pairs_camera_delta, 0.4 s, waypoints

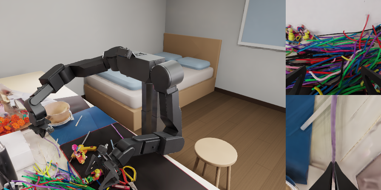R -585 239 1163, -8 86 50, -50 40 -77, 3. L -187 327 770, -67 61 -42, -68 -29 67, 99. Camera 730, 0 -91 -41

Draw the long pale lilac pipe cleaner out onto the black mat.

R: position x=-1 y=-2 z=-1 rotation rx=+0.2 ry=-0.2 rz=+0.1 grip=-3 | L: position x=-2 y=-2 z=+0
